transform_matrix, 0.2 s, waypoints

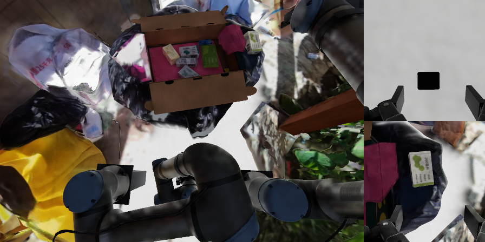R 621 -399 684, 36 16 -92, 13 -98 -12, 78. L 36 -28 162, 26 2 -97, 22 -98 3, 76. Camera 83 -10 1201, 27 3 -96, 4 -100 -2
right matrix: 0.924 0.133 0.358 0.621 0.077 -0.983 0.165 -0.399 0.374 -0.125 -0.919 0.684; gripper: 0.078
left matrix: 0.941 0.216 0.261 0.036 0.218 -0.976 0.024 -0.028 0.260 0.034 -0.965 0.162; gripper: 0.076

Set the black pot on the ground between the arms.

right matrix: 0.924 0.132 0.358 0.621 0.077 -0.984 0.163 -0.399 0.374 -0.123 -0.919 0.684
left matrix: 0.941 0.216 0.261 0.036 0.218 -0.976 0.023 -0.029 0.259 0.036 -0.965 0.186
